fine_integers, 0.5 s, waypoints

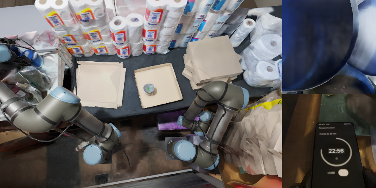R 248 -683 16, 9 -64 -76, -99 -14 0, 81. L 546 713 472, -8 -1 -100, 17 -99 -1, 82. Camera 78 3 1381, 28 -3 -96, -5 -100 2
24803,-68344,1616,19537,-16985,7094,8081,54649,71309,47234,31265,2690,-1226,8224

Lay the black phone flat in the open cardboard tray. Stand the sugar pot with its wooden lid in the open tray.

23747,-62711,10475,20239,-17892,5972,4027,55893,69575,55991,31148,2684,-2190,4146
